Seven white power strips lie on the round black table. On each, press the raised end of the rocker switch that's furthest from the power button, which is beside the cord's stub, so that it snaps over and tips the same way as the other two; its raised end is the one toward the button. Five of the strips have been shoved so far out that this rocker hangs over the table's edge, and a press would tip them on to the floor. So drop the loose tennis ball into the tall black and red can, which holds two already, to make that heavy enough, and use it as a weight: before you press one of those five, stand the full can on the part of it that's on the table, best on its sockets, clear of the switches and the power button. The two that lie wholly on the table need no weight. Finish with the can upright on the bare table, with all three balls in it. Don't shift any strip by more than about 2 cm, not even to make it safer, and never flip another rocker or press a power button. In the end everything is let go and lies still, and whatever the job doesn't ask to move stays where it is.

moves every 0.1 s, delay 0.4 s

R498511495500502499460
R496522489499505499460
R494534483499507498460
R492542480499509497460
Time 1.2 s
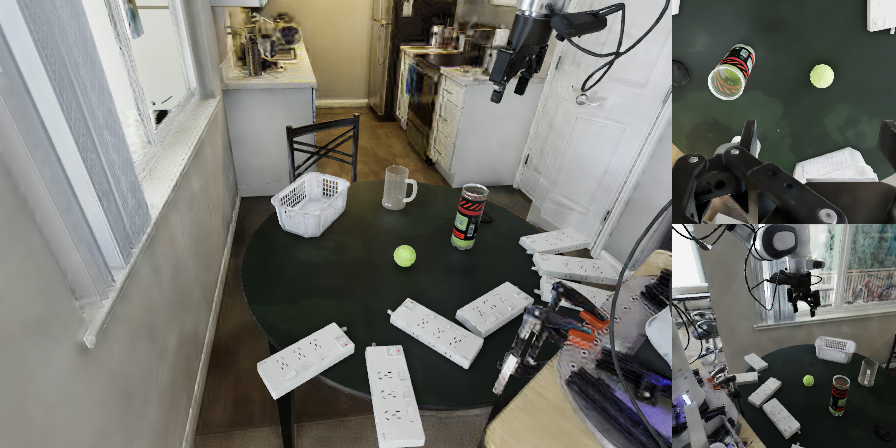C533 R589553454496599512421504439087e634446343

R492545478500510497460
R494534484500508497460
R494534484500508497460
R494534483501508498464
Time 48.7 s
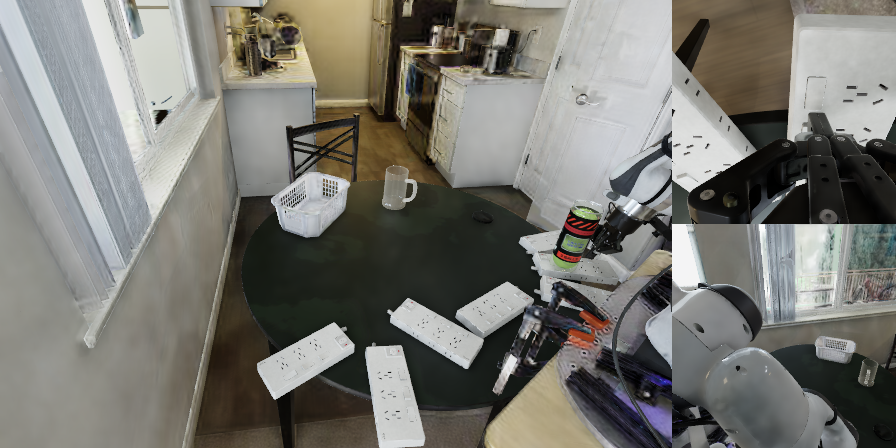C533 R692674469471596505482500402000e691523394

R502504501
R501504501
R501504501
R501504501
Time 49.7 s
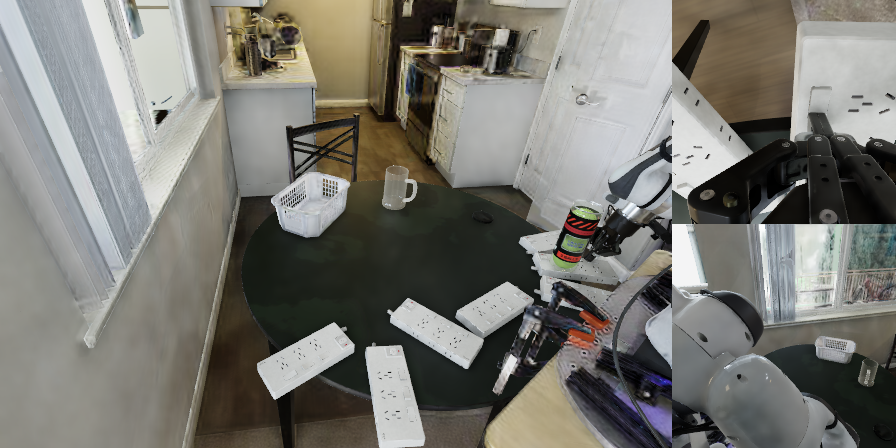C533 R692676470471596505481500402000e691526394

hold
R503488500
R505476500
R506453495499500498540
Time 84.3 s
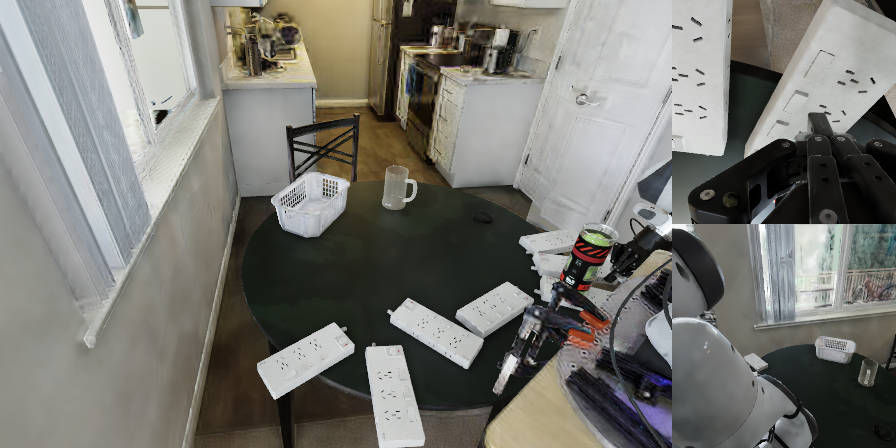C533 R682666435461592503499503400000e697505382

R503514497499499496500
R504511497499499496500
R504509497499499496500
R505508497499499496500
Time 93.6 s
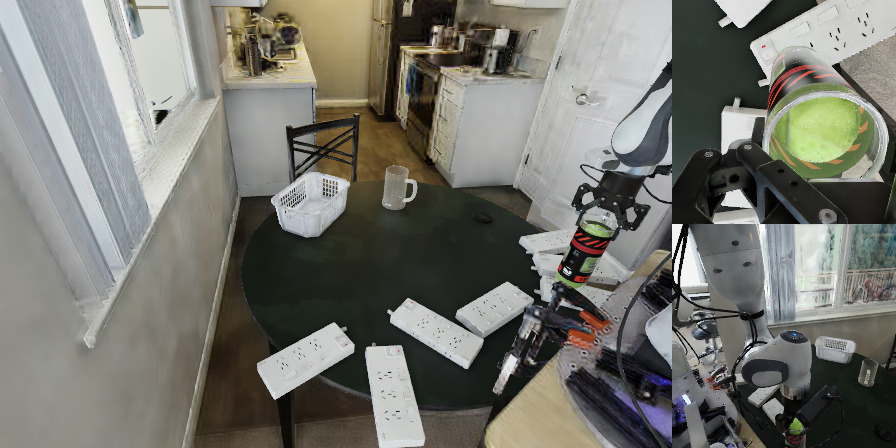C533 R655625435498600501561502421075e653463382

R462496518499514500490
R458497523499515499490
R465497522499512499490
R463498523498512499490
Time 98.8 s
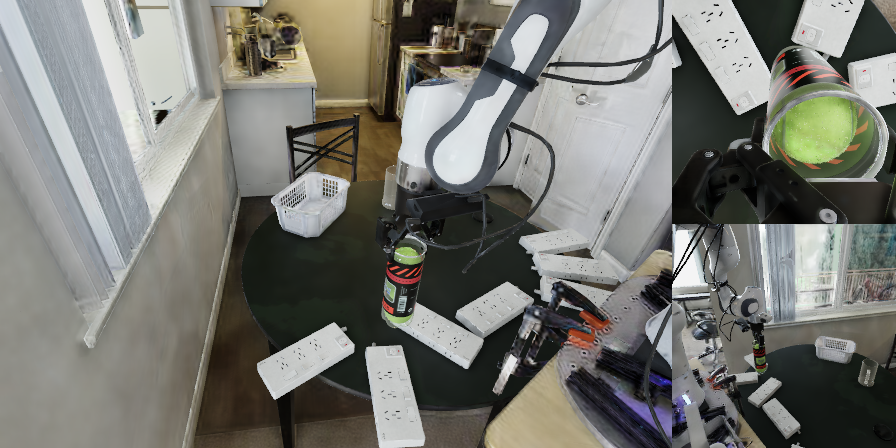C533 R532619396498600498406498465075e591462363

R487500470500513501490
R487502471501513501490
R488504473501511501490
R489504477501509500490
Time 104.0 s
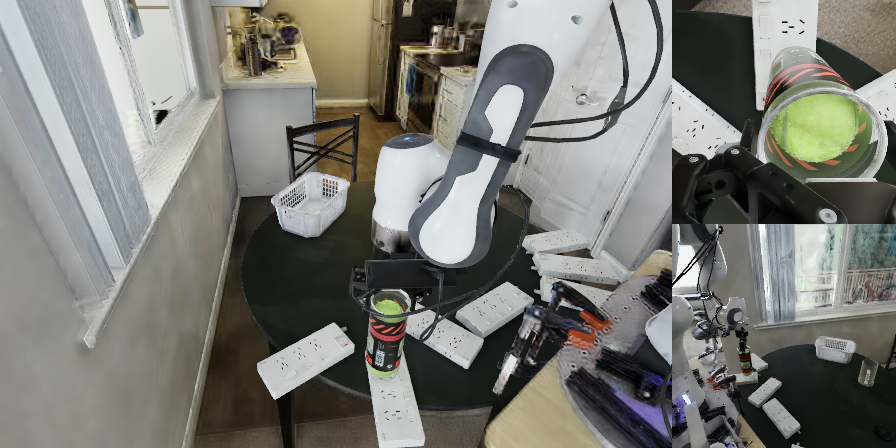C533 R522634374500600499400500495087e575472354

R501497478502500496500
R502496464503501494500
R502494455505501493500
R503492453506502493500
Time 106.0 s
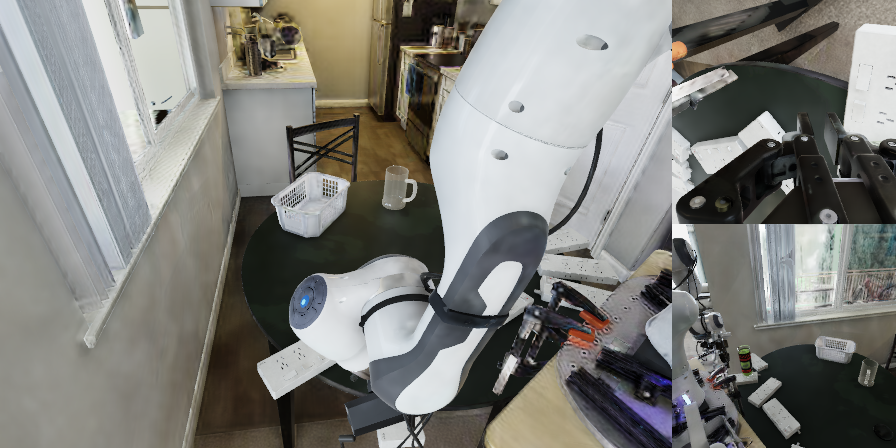C533 R537653347558578523420559501006e559497321

R493518511506499502500
R493514510505499502500
R493513510505500502500
R494512510505500502500
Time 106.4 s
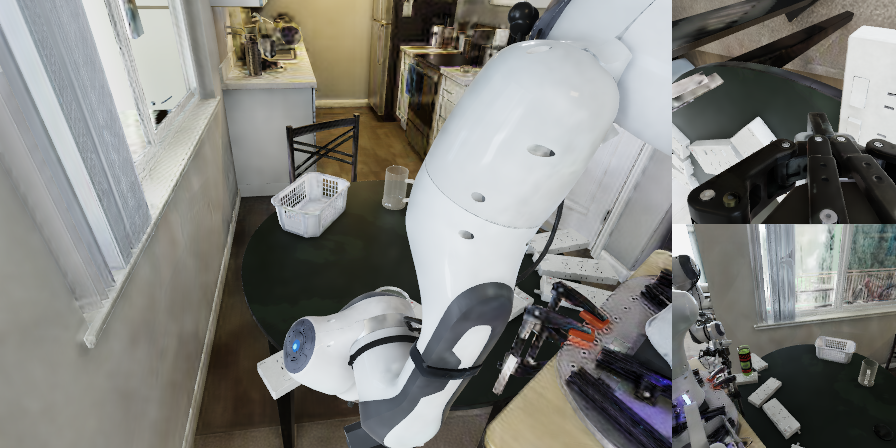C533 R537663349560575526421562503000e555509319

R494512510505500502500
R495513509505500502500
R495512508505500502500
R495509507505500502500
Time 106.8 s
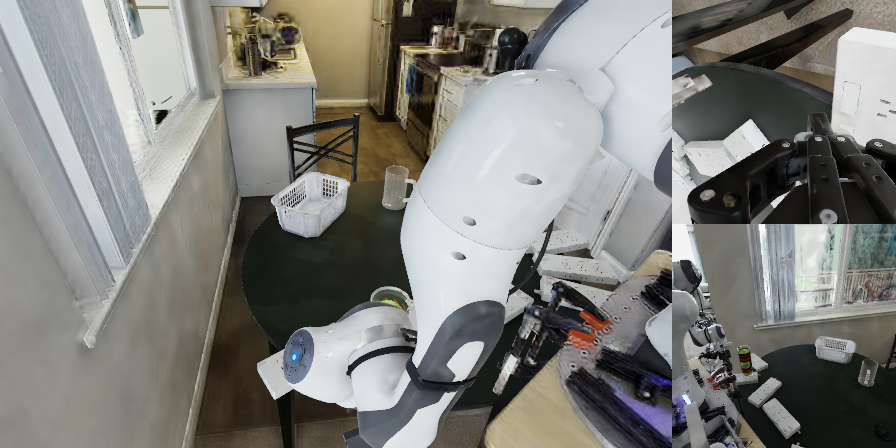C533 R537667350560575527422562503000e554513319

R495506507504500502500
R495504507504500503500
R495502506504500503500
R495502506504500503500
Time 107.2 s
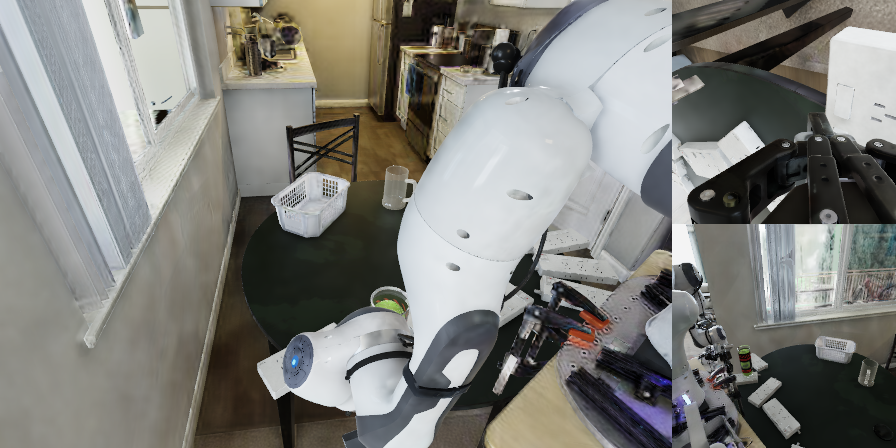C533 R537670351561575528422562503000e554516319

R495502506504500503500
R496502506504500502500
R497501506503499502500
R498501505
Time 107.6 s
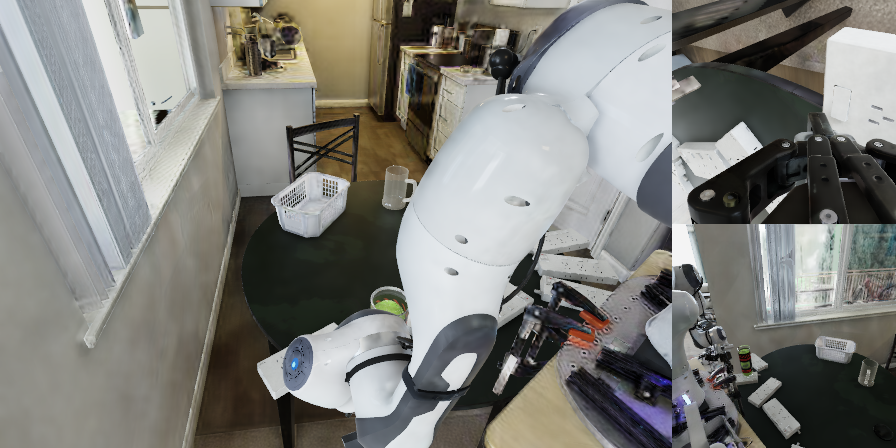C533 R537671351560575528422562503000e554517319

R499501503
hold
hold
hold
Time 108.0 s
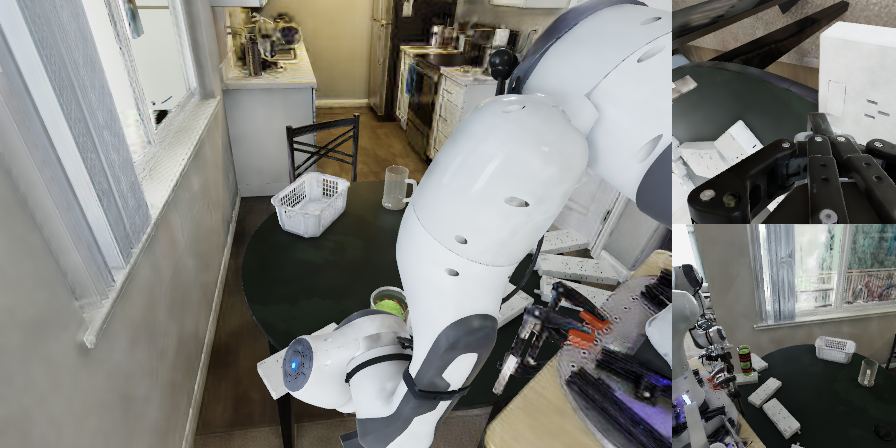C533 R535671352559575529420560505000e554517319

hold
R500502500
R500505499
R500507499
R500509499
R499511499
R498511499
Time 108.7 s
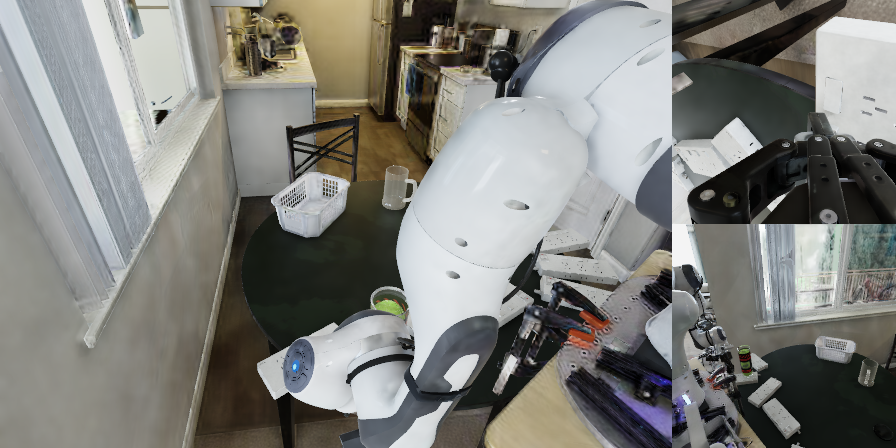C533 R535672352559575530420560505000e554518319

R498509499
R498506498
R498504498
R498503498
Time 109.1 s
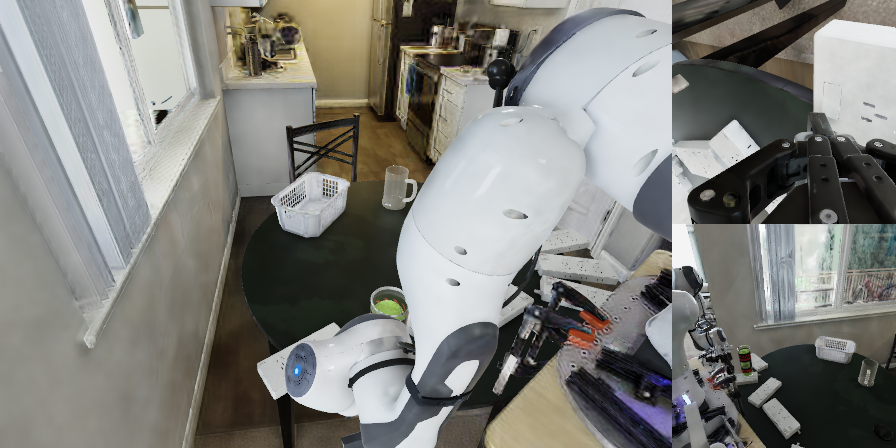C533 R536674352558575531420560505000e553519319

R498502498
R499502498
R501501498
R501501498
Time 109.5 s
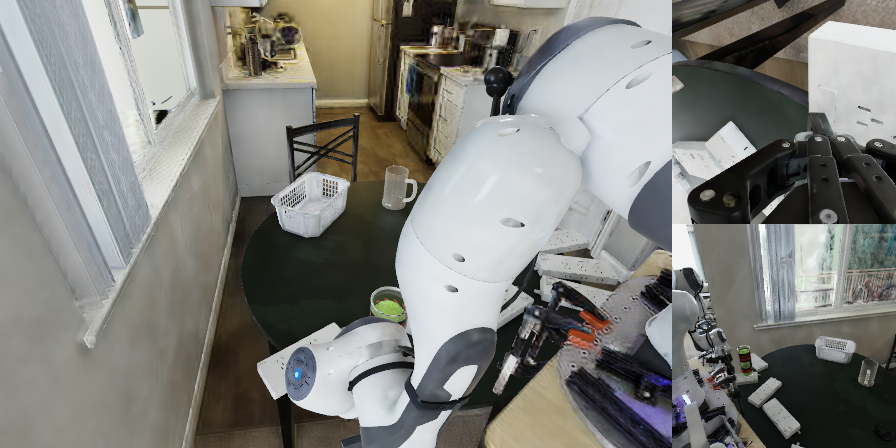C533 R535675352558575531420560505000e553521319

R501501498
R501501498
R501501498
R501501498
R501501498
R501501498
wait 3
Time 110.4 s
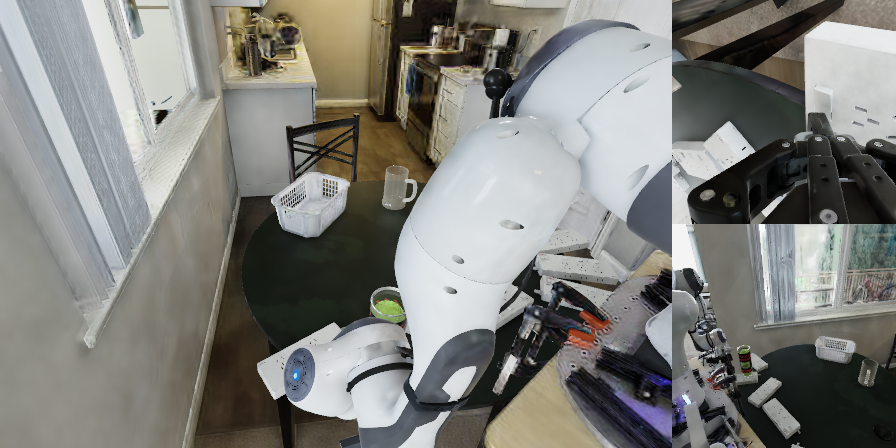C533 R535675352558575531420560505000e553521319

hold
R500487497
R500473496
R496454494496499504540
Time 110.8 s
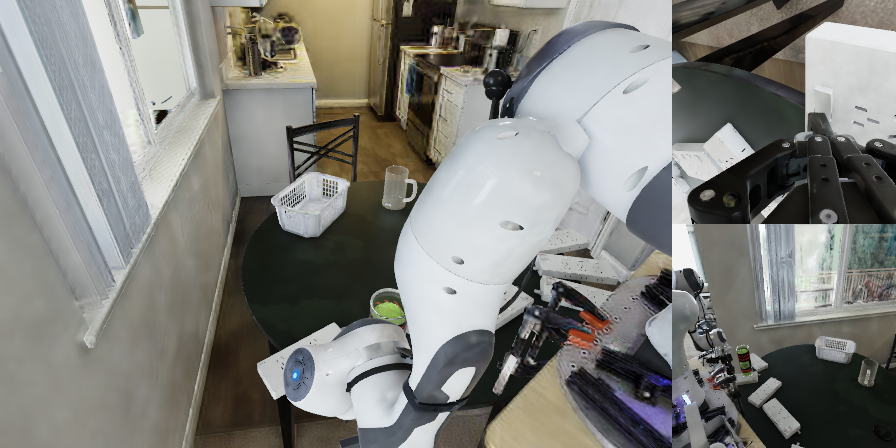C533 R535676352558575531420560505000e553521319

R493437493494499510540
R492425494490499516540
R494418495487498521540
R498416497486498523540
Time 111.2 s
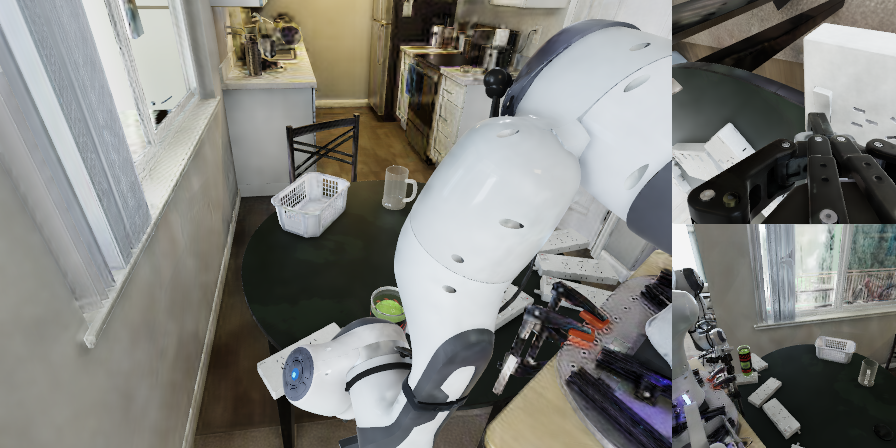C533 R534674351558576530420559505003e554517319

R501417499485498524540
R504421501485498525540
R505425502485497525538
R506433513484495525529
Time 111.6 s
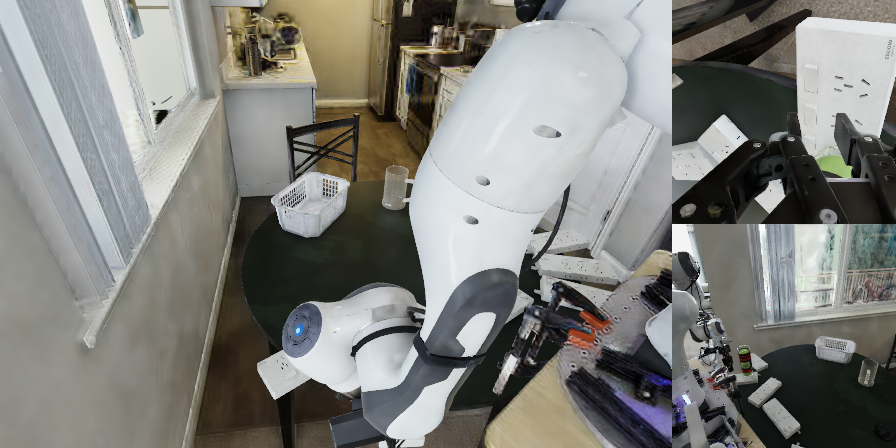C533 R526658349543587523410544501040e558500322

R506439524484493524520
R508454528488493518511
R511467526493493512500
R511478517496494508500
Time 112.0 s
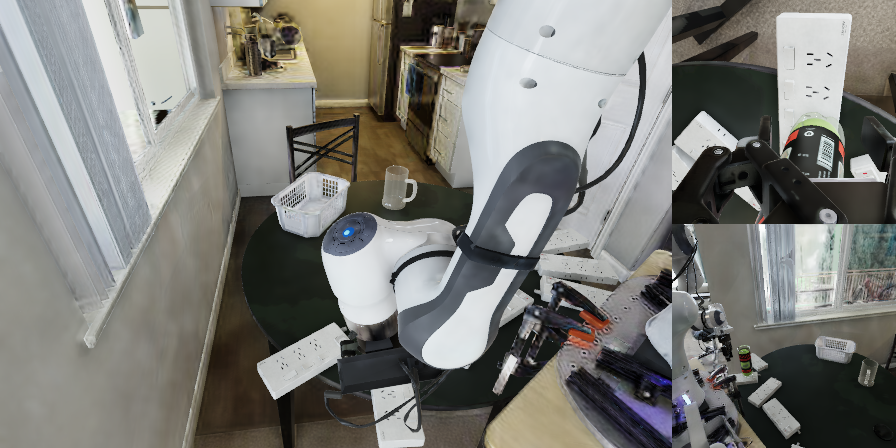C533 R521640350519598510402520496076e568479331

R509486507498494506500
R508489503498495504500
R507489505499495504500
R507489507499495504500
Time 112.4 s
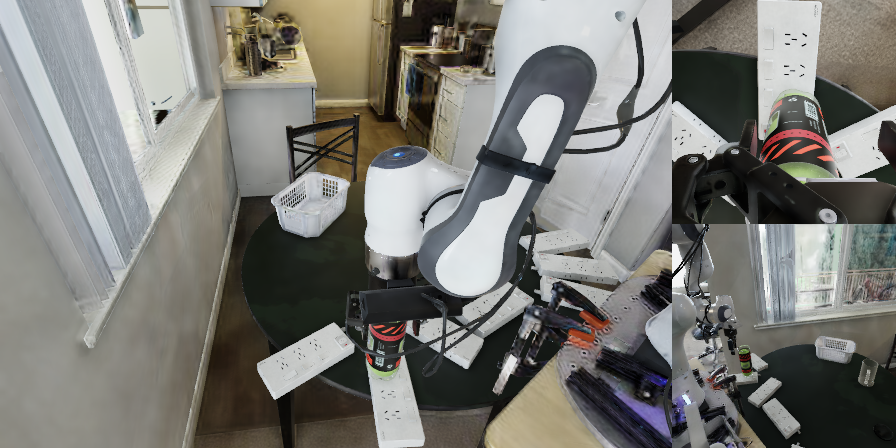C533 R521631359505600500400505492087e575470343

R507489508499495504500
R509489506499496503500
R509489503500496502500
R509489501501497502500
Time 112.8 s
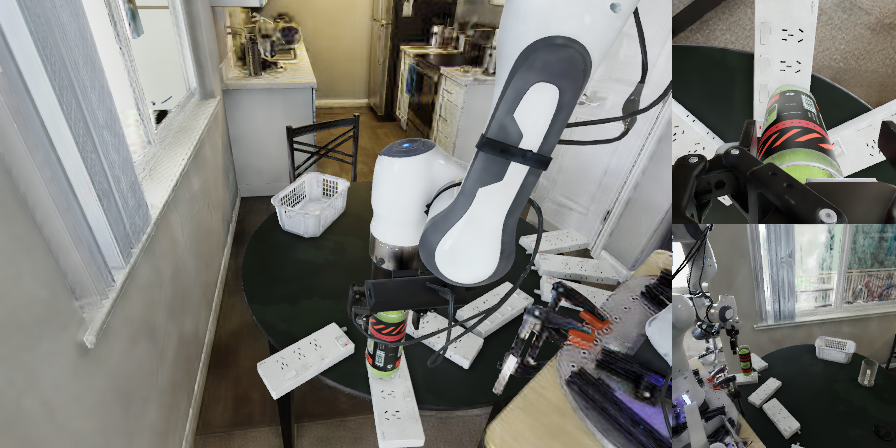C533 R521631361502600498401501490087e576469347

R508489499501497502500
R508489499501497502500
R509489499501497502500
R509490499501497501500
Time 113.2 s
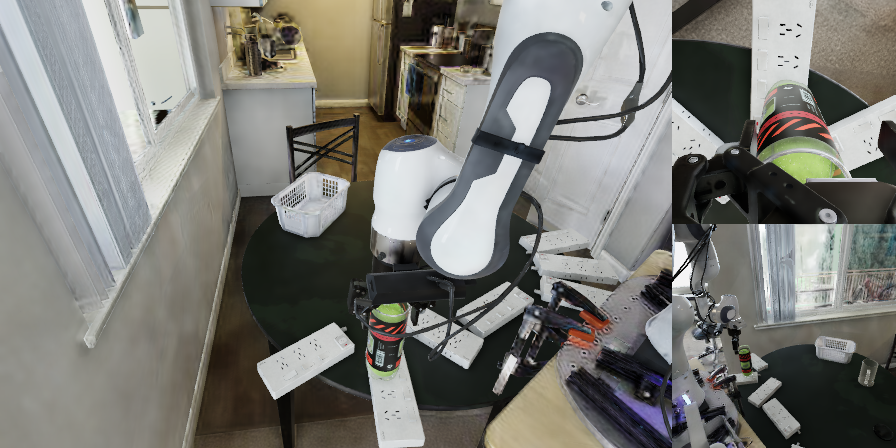C533 R521631363501600497401500489087e577469349

R507492499
R504495499
hold
hold
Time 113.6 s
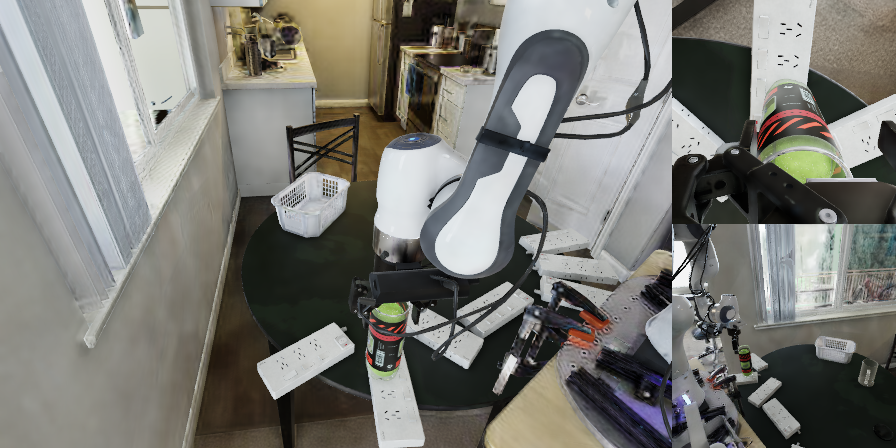C533 R522630363500600497401499487087e578468349

R498503501
R498503502
R498503502
R498503502
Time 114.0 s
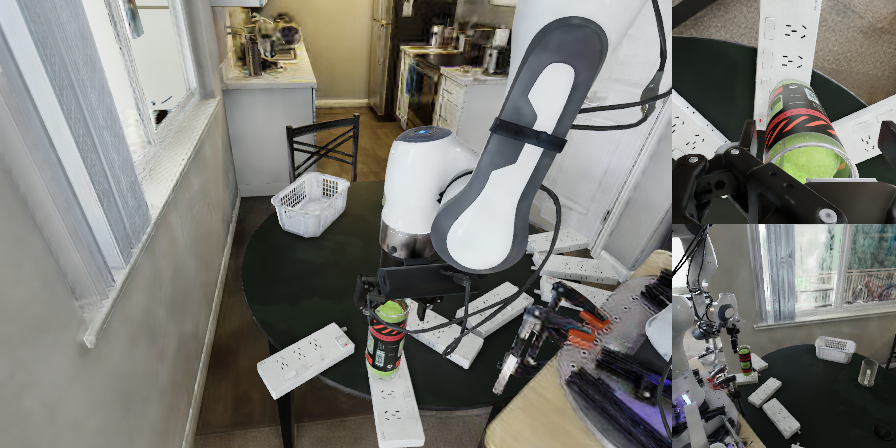C533 R523627362499600497401499486087e580466348

R498503501
R498503501
R498503501
R498503501
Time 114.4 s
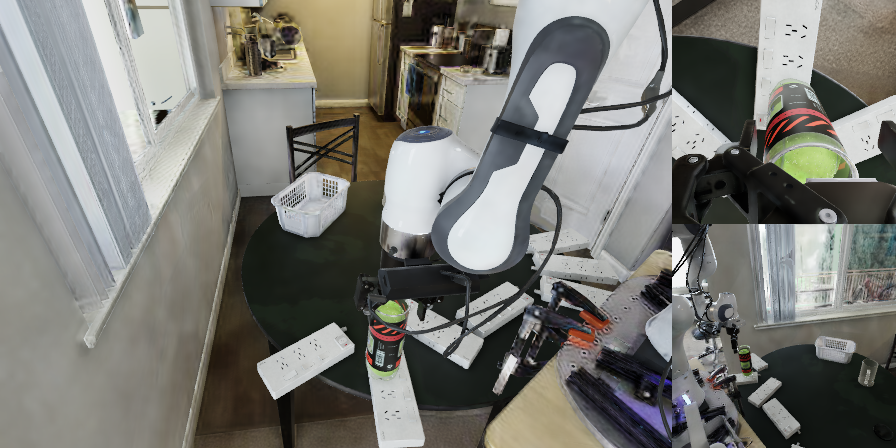C533 R523627362499600498401499485087e580466348

R497508508500502500500
R497513515500504500500
R497515522501505499500
R498515526501505499500
R497512527501505499500
R496509526500504500500
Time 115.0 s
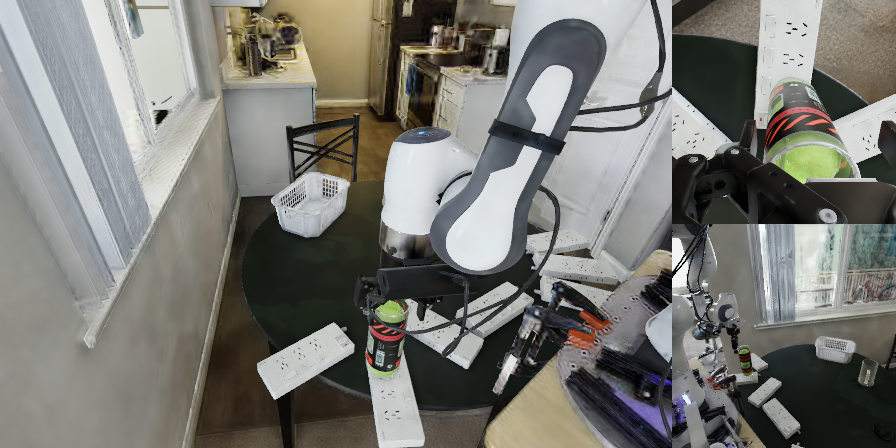C533 R523628363499600498401499486087e579467348

R497505518500503500500
R498503511
R499501504
hold
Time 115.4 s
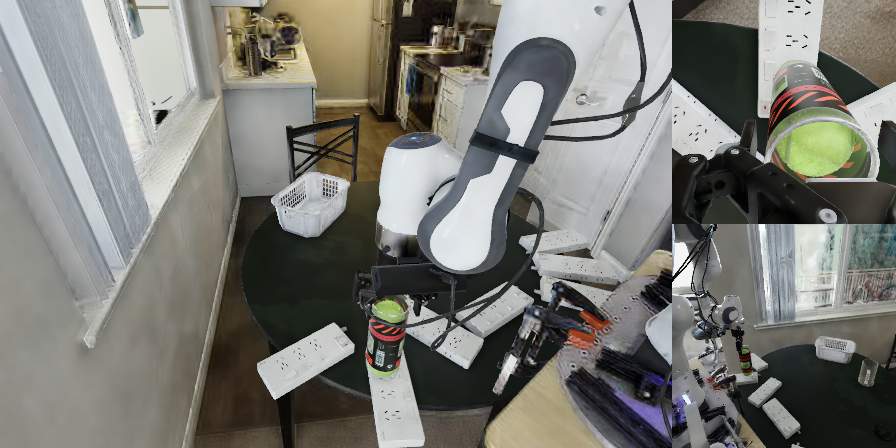C533 R523632370500600500400500491087e577470350

R500500500499500500460
R500500500499500500460
R500500500499500500460
R500500500499500500460
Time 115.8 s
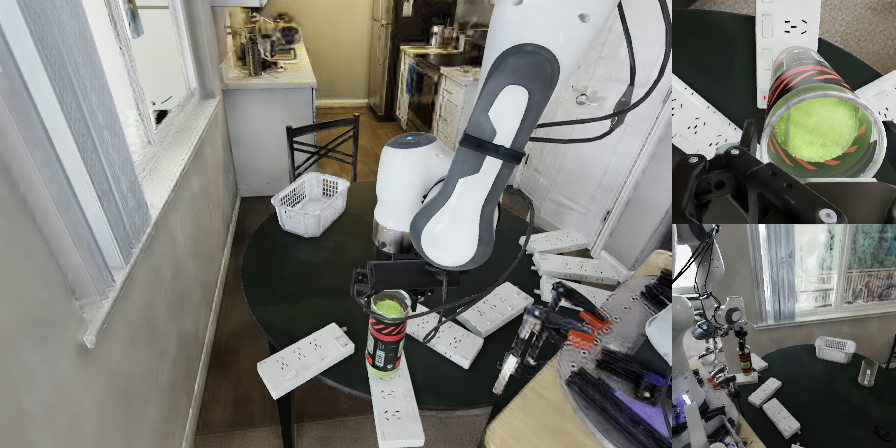C533 R522633373500600500400500493087e575471351

R500500500499500500460
R500500500499500500460
hold
hold
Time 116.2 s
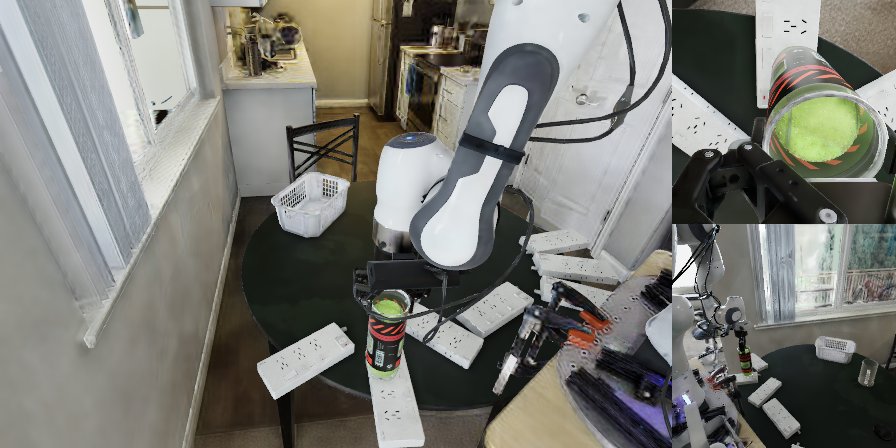C533 R522633374500600500400500493075e576471351

hold
hold
R500489499499503500490
R499477499499507500490
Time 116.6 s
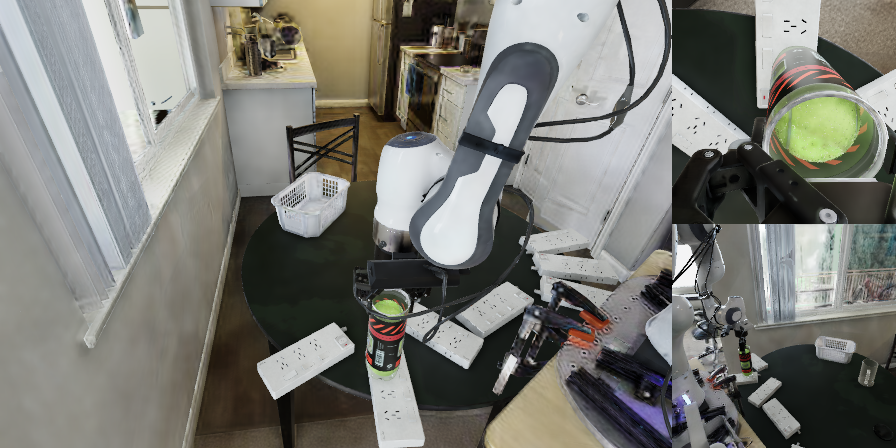C533 R522633374500600500400500493075e576471352

R492462503499514500490
R486448506499520500490
R475450512500524500490
R467458514500525500490
R474472510500520500490
R471485512500519499490
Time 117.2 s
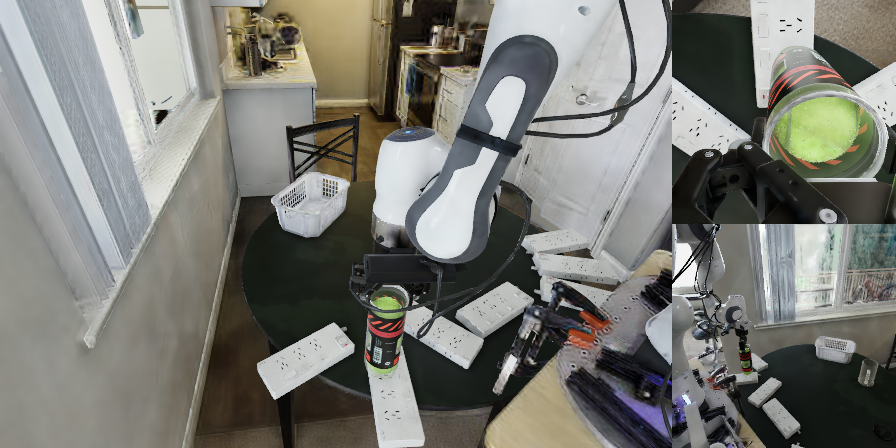C533 R521630375500600499400500500075e577470351

R469493514500519499490
R468497515500518499490
R462500518501519499490
R459501520501520499490
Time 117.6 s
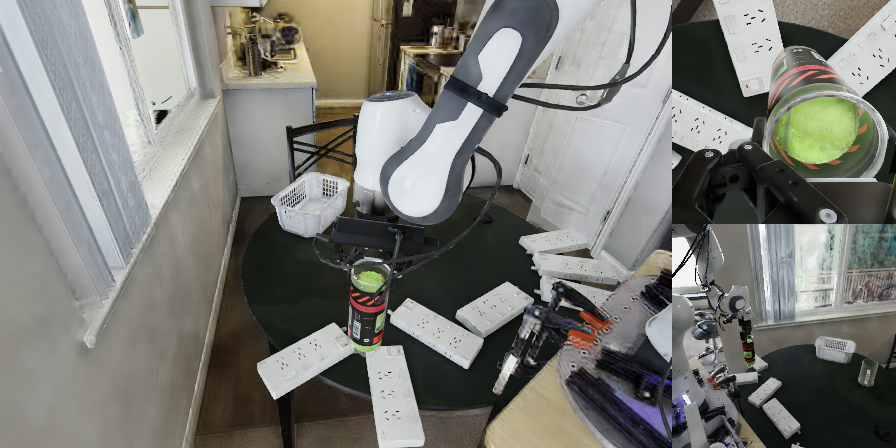C533 R512619380498600499402499521075e580466349

R462501519501519499490
R464504517500519499490
R468507515500518498490
R472508512501516498490
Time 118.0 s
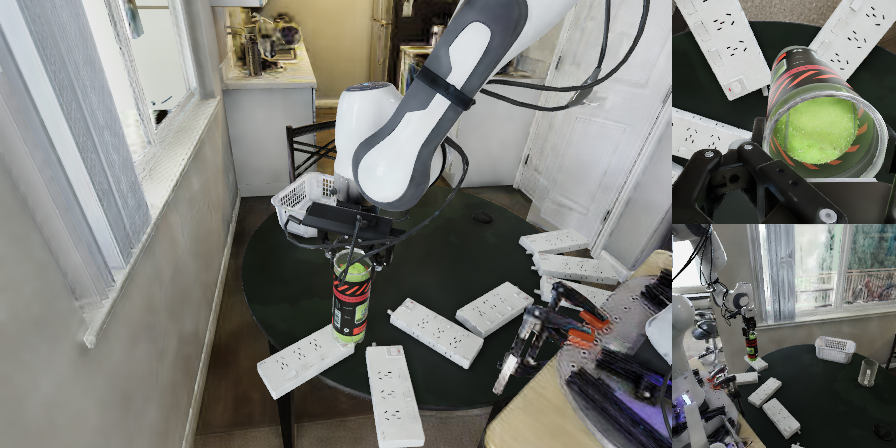C533 R504618385498600499407498537075e577469350

R476507510501514498490
R483508506501511499490
R488508503501509499490
R492508502501508499490
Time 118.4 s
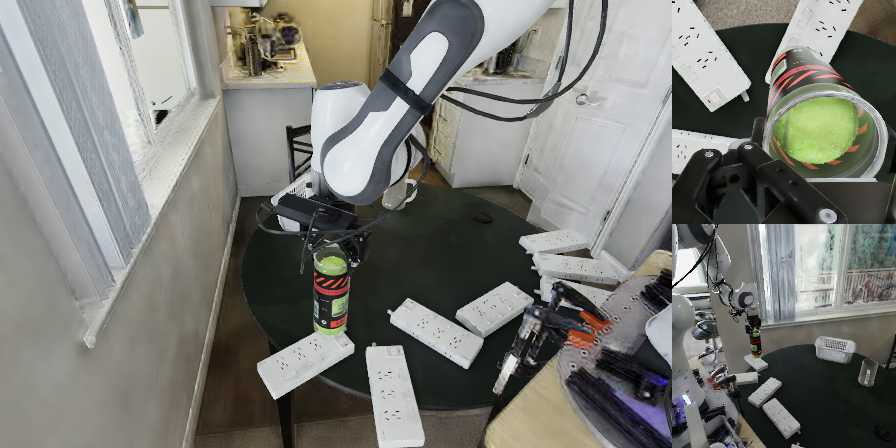C533 R494619390497600498414498552075e572475351

R494507501501507499490
R495506501501506499490
R495506501501506499490
R495505501501506499490
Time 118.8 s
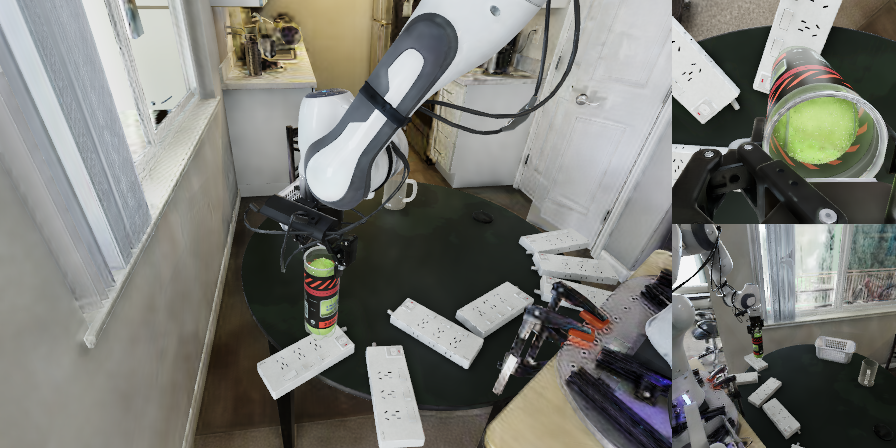C533 R490623392497600499419499559075e568480351

R495502501502505499490
R496499501502504500490
R496497501502503500490
R497495500502503500490
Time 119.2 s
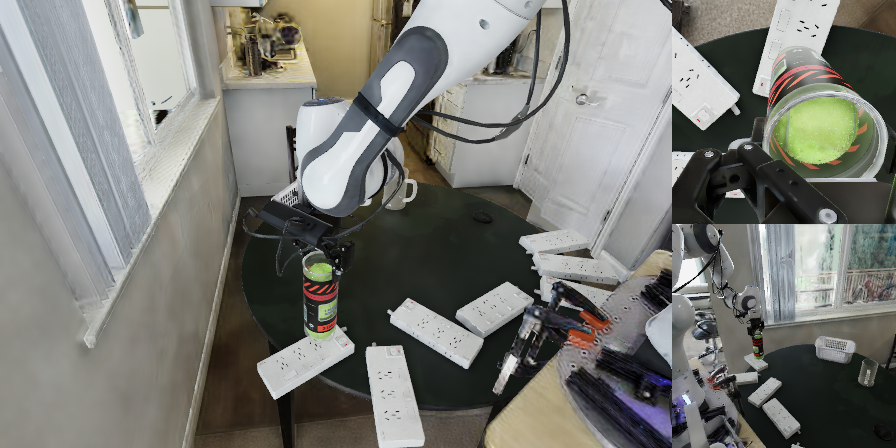C533 R489626393498600498422499562075e566482352

R497495500502503500490
R497495500502503500490
R497496500
R498497499
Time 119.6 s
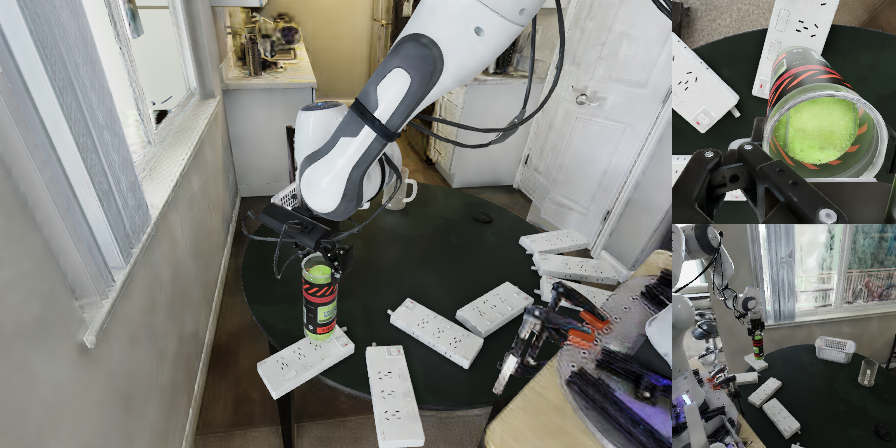C533 R489627393498600498423500563075e566483352

hold
hold
R502499501
R502500501
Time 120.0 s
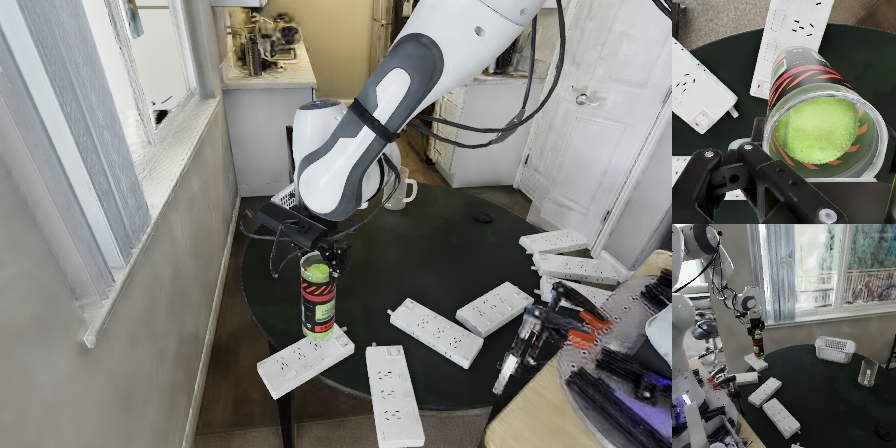C533 R488626393498600500424499565075e565483351

hold
hold
hold
R501507500499499499490
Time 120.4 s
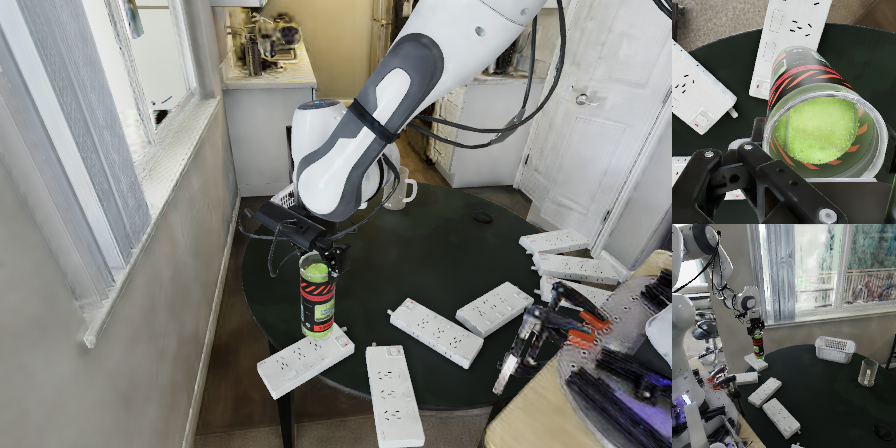C533 R487626393498600500424498566075e565483350

R501514500
R500518500499498498490
R498519500
R495519500
R493517500500498499490
R493513500
R493509500
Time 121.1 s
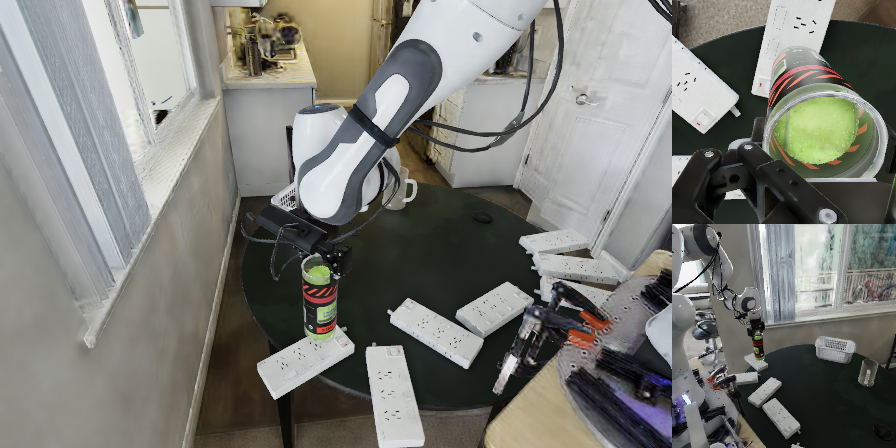C533 R489628393499600500424499565075e565485350

R494505500
R495503500
R496503499499499500514
R496503499499499500512
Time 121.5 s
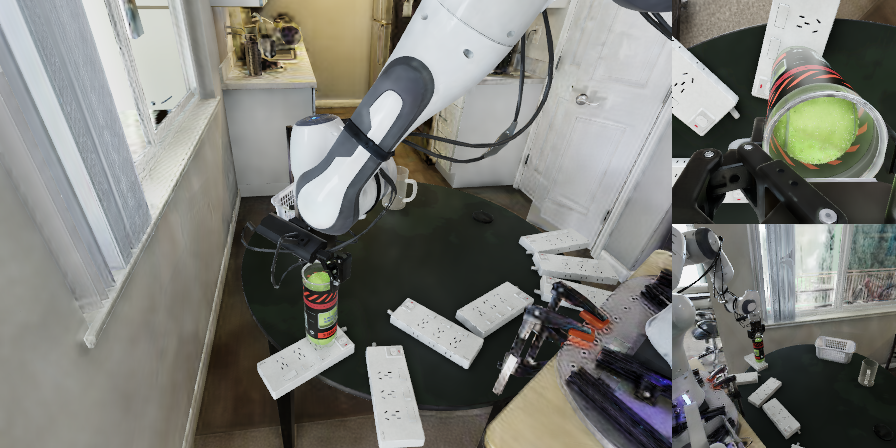C533 R488632393501600501424500565075e563487350

R497503499499499500512
R499503500499499500507
R501503500
R502503501
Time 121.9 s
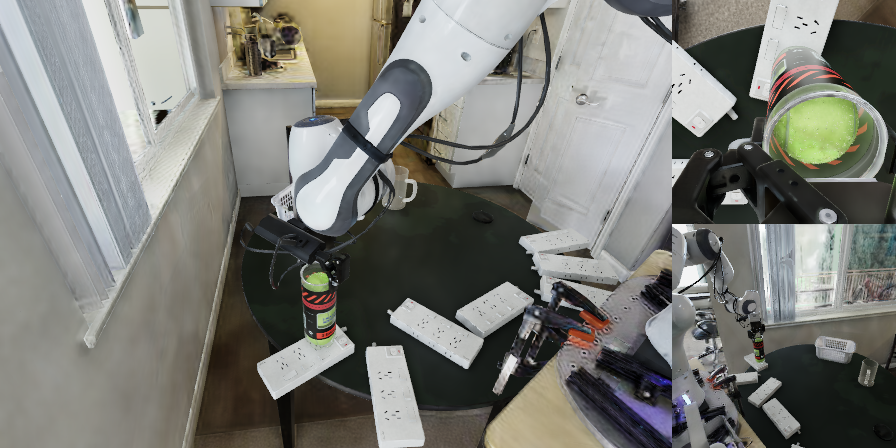C533 R488633393500600501424500565078e562488350

R502502501
hold
hold
hold
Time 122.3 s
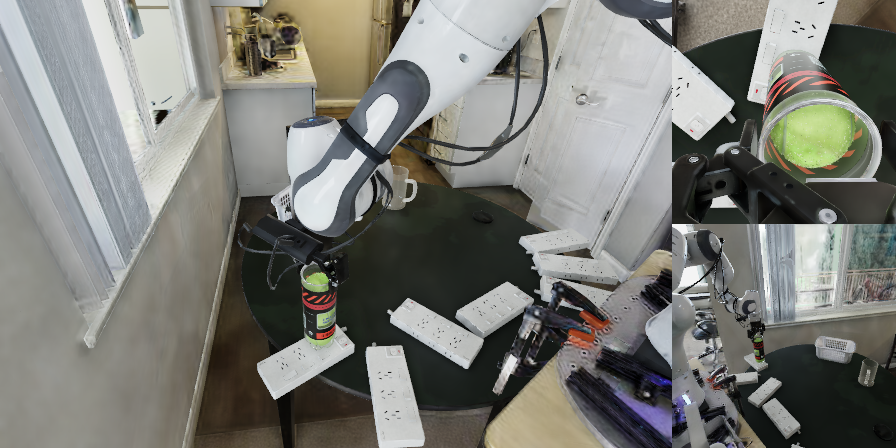C533 R487633393500600500424500565087e562489351

hold
R492499490502502498500
R484498480503503497500
R475499469505506496500
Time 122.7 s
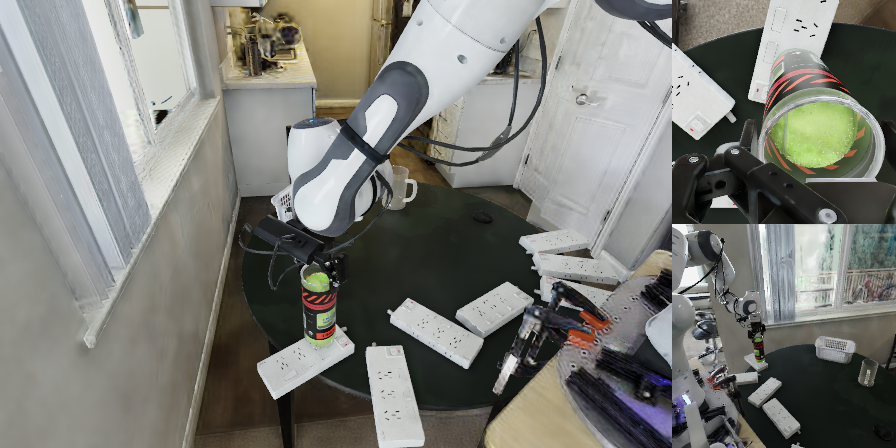C533 R487633393500600500423500564087e562489351

R469500464507507495500
R467502463508508495500
R474503474507507496500
R480515480509509495460
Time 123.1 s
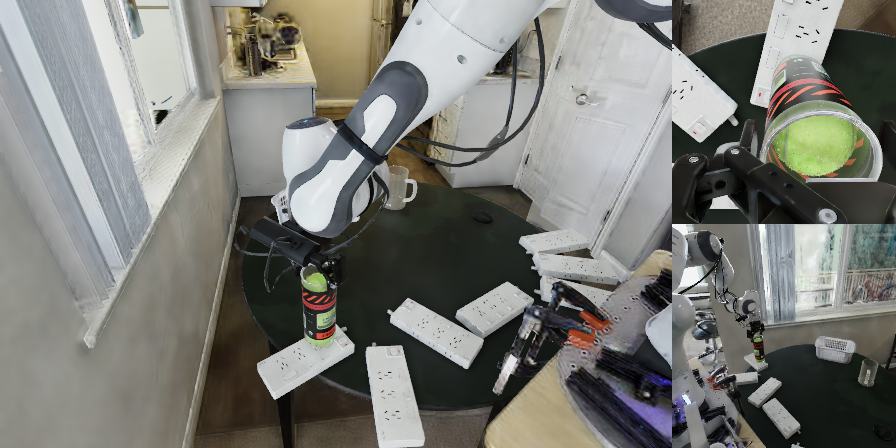C533 R485633390502600499423502564087e561490350

R485526485510512493460
R487534485511513491460
R490543488512513491460
R492548492512512492460
